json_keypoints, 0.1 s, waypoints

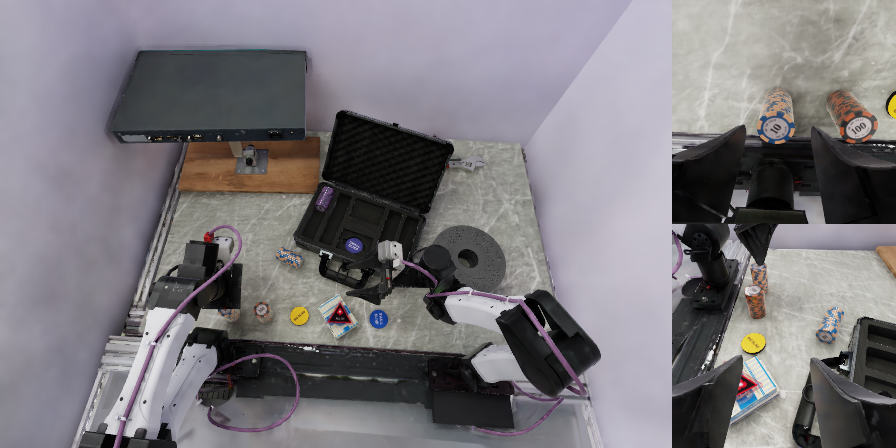R 182 -4 155, -4 100 -5, 100 4 0, 61. L 129 300 106, 37 1 -93, 4 -100 1, 61. Camera -86 30 956, 46 1 -89, 6 -100 2
{"right": {"points": [186.6, -123.9, 160.3, 141.5, -5.6, 155.0, 222.6, -2.6, 154.6]}, "left": {"points": [84.2, 299.2, 217.0, 130.6, 259.5, 106.1, 127.4, 340.2, 105.3]}}

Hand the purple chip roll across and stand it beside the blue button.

{"right": {"points": [187.8, -123.4, 160.3, 141.7, -5.4, 154.9, 223.7, -1.9, 154.7]}, "left": {"points": [120.7, 271.0, 235.7, 180.4, 229.6, 131.8, 178.6, 311.2, 130.4]}}
